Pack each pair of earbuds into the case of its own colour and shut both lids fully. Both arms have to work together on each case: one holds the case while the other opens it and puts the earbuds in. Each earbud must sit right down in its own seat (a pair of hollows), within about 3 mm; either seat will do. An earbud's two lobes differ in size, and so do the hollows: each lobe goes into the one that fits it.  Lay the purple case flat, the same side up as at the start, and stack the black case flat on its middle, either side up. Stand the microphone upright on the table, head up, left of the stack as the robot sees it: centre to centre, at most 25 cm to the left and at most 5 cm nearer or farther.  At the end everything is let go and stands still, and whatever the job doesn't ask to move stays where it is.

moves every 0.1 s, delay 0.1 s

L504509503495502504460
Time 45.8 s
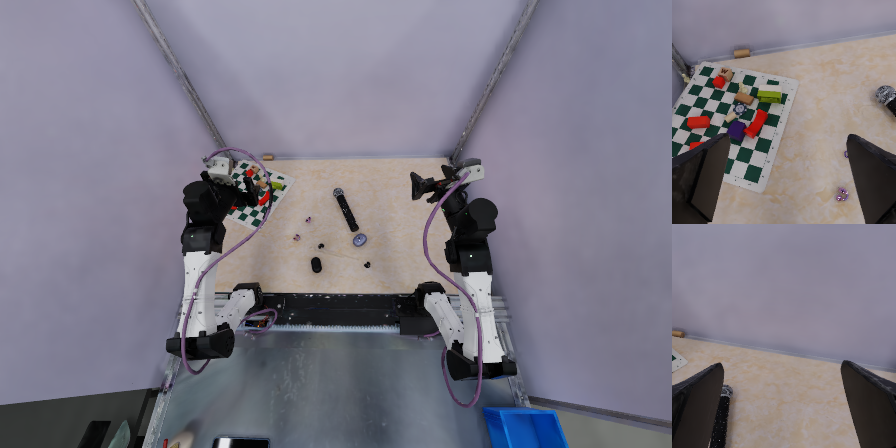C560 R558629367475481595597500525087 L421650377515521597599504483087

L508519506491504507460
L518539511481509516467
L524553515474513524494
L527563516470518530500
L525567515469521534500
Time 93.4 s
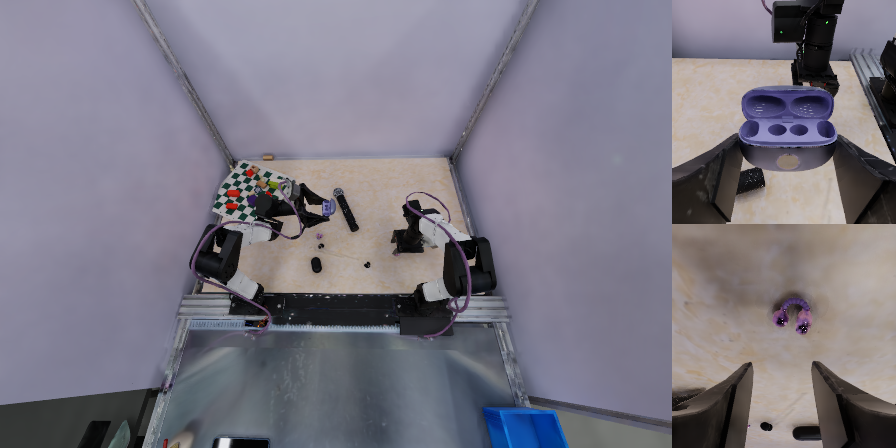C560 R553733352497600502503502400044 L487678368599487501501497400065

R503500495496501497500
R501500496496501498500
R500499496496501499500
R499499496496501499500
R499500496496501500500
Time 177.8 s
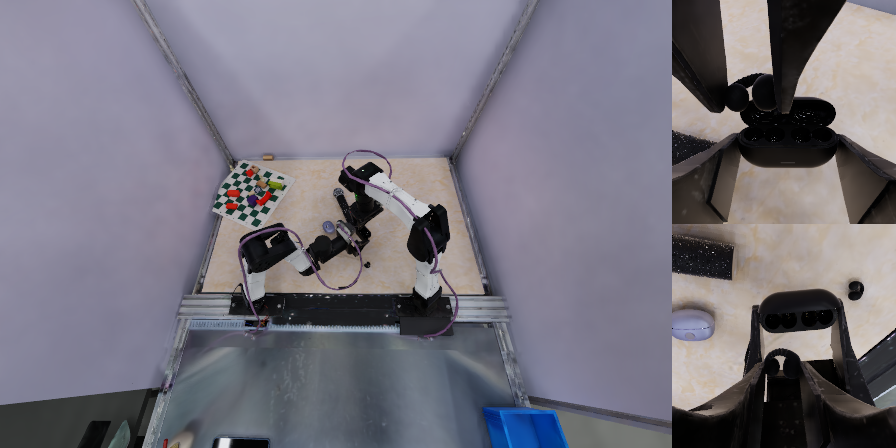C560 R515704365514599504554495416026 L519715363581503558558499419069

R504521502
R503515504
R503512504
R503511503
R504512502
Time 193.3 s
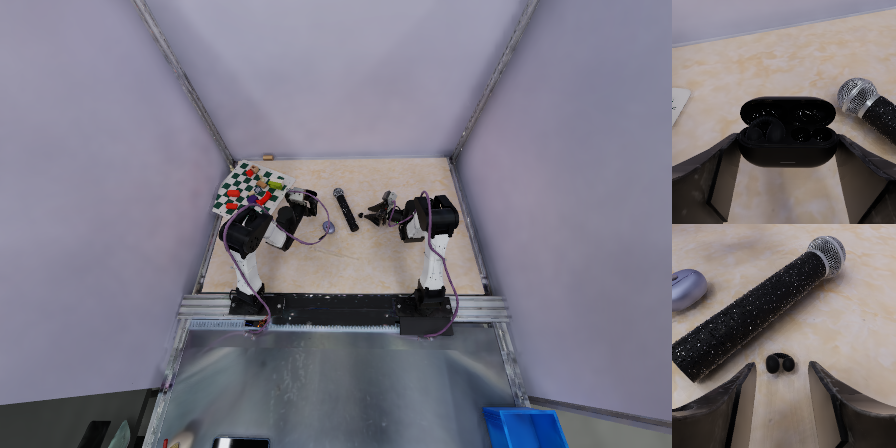C560 R525727396410506542543502590039 L463716410533504594594498467069

R497496494483507490500
R496510494479509487500
R495513495479510484500
R495511497480509481500
R496509498482508479500
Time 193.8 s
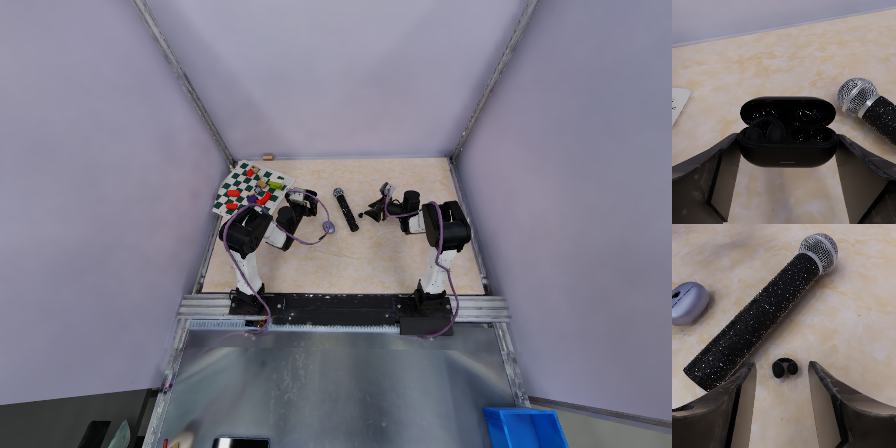C560 R525723396415522547550512586039 L463716410533504594594498467069

R498509497482506477500
R499510494482505475500
R500511492481503472500
R501510489481502471500
R502508488482499468500
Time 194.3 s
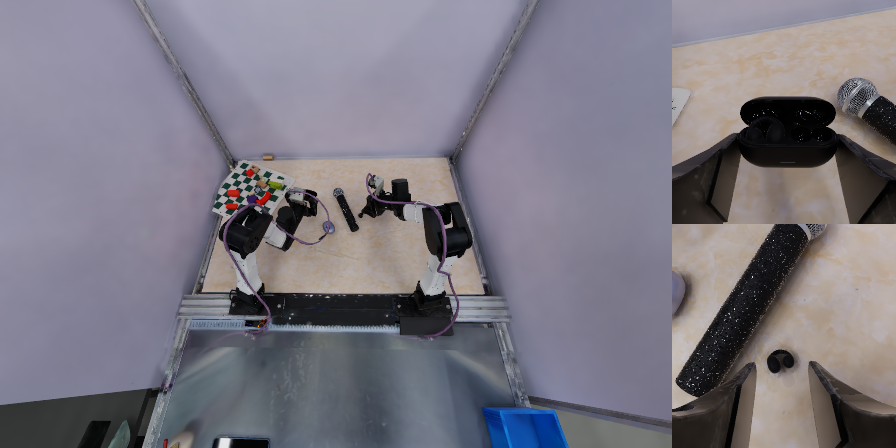C560 R522725400426551545559515579039 L463716410533504594594498467069

R504512485481497466500
R505518483479495463500
R507524479477493461500
R509523476477491459500
R512519474478488459500
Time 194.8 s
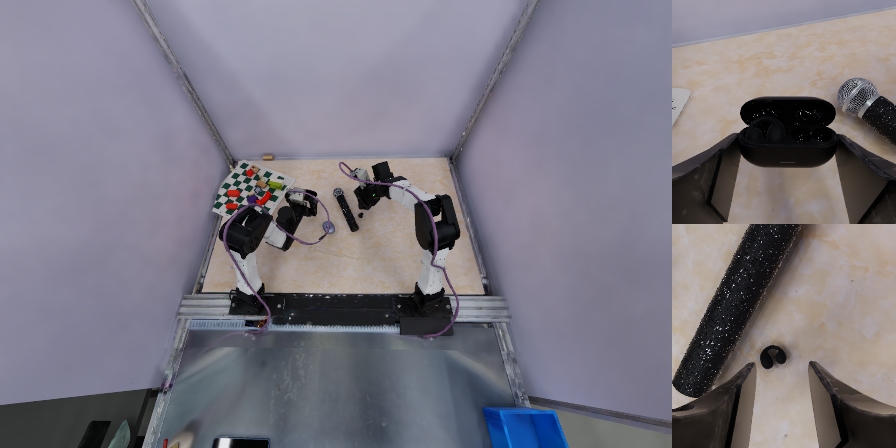C560 R519725403451582530560507579039 L463716410533504594594498467069

R513514474479486459500
R515511474479484459500
R516510473481484462500
R517510472482484465500
R519510470484487473500
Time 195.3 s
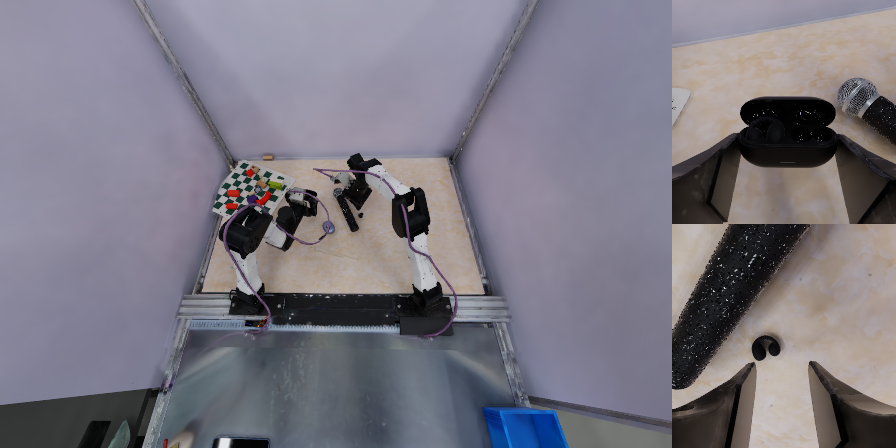C560 R517729403481597512551500586039 L463716410533504594594498467069

R518508474488490480500
R517504477491493486500
R512499483494495490500
R507497487496495493500
R505498488496495495500
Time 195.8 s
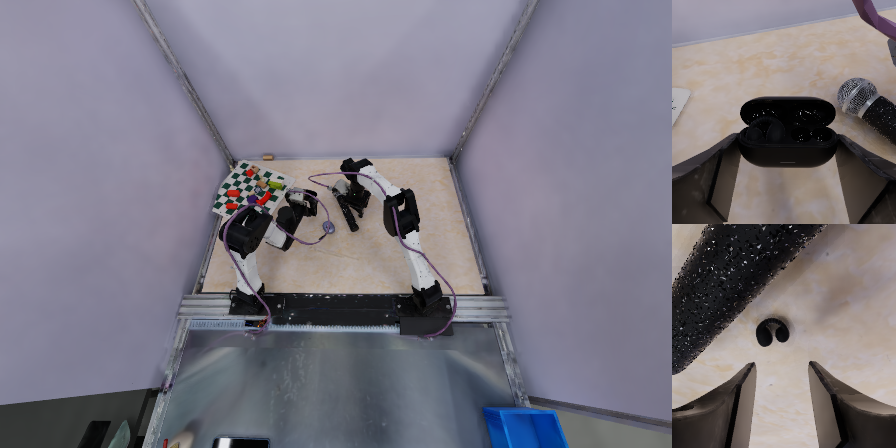C560 R521732400496600502545500589039 L463716410533504594594498467069

R504498488496496495500
R503498488496496496500
R503498489497496496500
R501498493498497497500
R501499496
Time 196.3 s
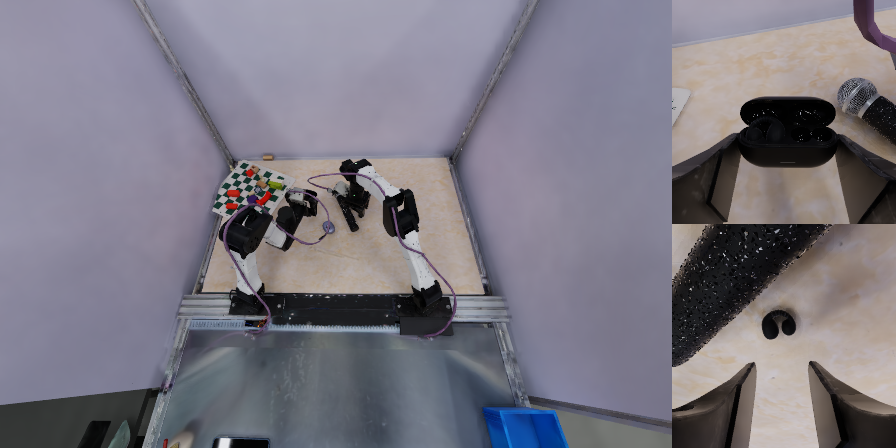C560 R521732397499600499542501591039 L463716410533504594594498467069

R501499499
hold
hold
R500500502
hold
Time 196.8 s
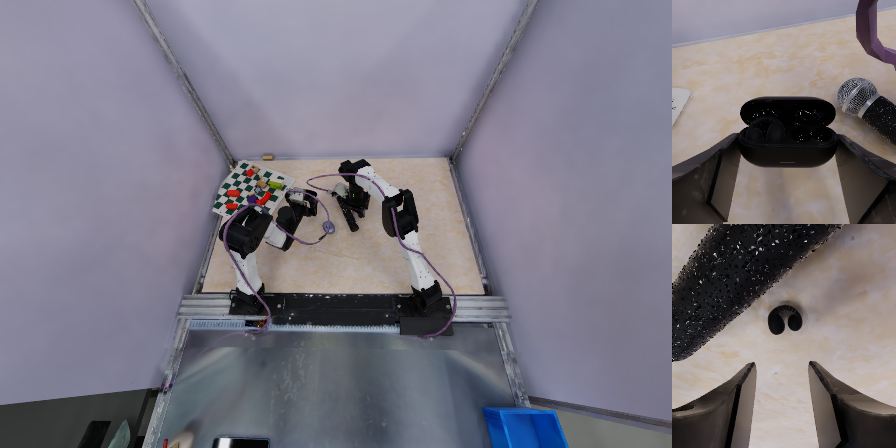C560 R521732396501600498541501591039 L463716410533504594594498467069

hold
R498502502500497501500
R497505503500494501500
R494510504500489501500
R493514505501486501500
R492513504501486501500
R492514503501489501500
R494515500500493500500
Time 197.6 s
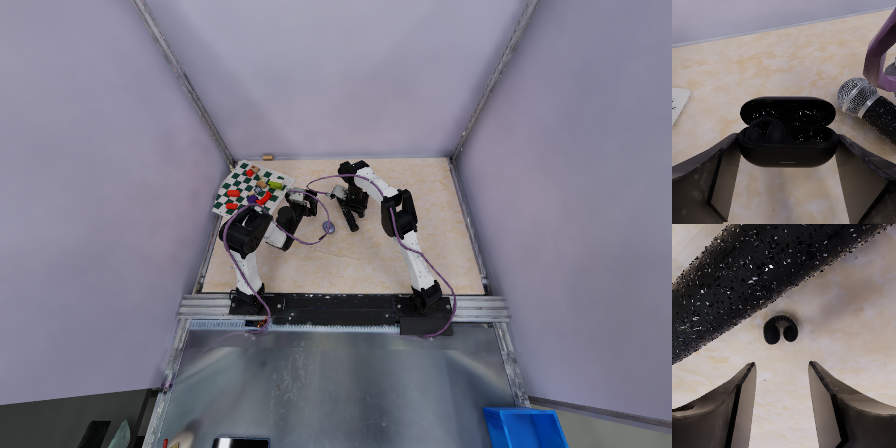C560 R521733398500600499530501595039 L463716410533504594594498467069

R497517498499495500500
R498518497498496500500
R498517497498497500500
R498516498
R499514497
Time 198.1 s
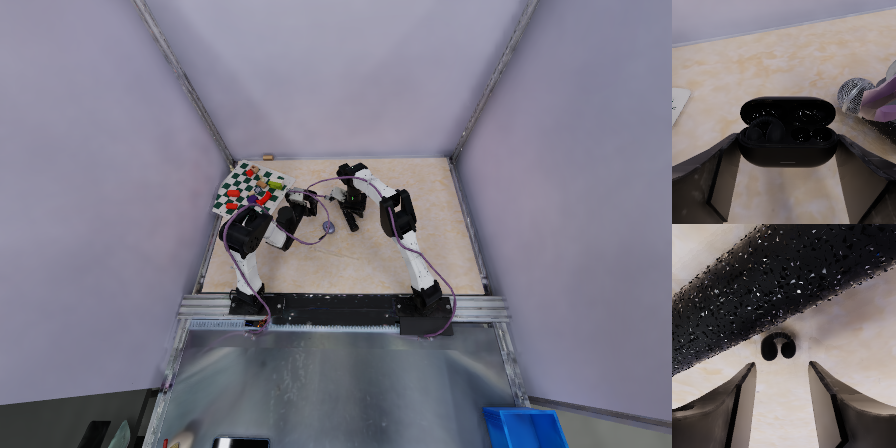C560 R520737399500600499525501597039 L463716410533504594594498467069

R499511497
R499509497
R499508497
R499507497
R499507497
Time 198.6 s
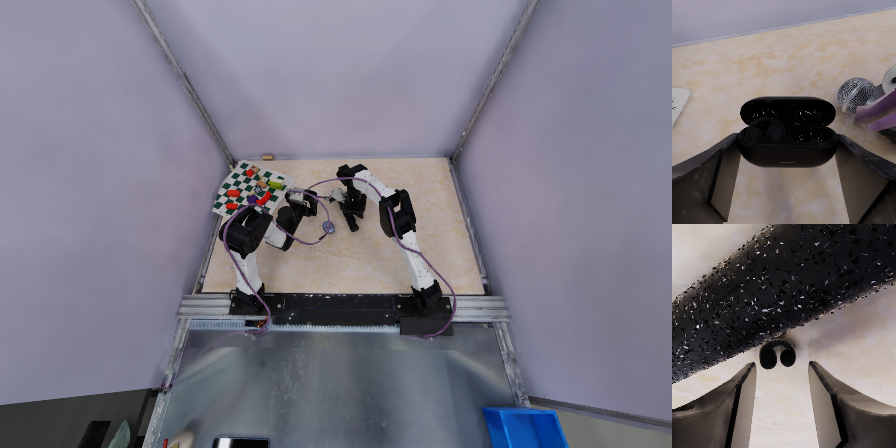C560 R520738399500600499525501597039 L463716410533504594594498467069

R499506497
R499505497
R499503497
R499501498
hold
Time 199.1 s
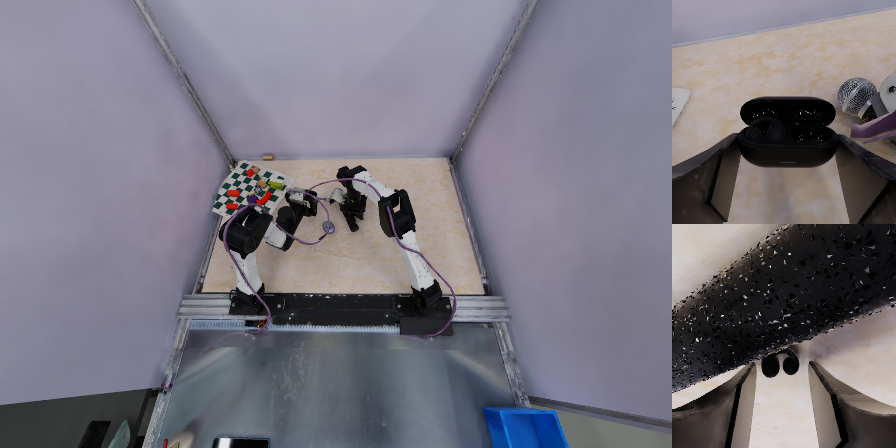C560 R520740398501600498525502597039 L463716410533504594594498467069

R499498500
R499498500
R499498500
R499498500
R499498500
R499498501
R500498501
R500498501
R500498501501500500482
R500498501501500500482
R500498501501500500486
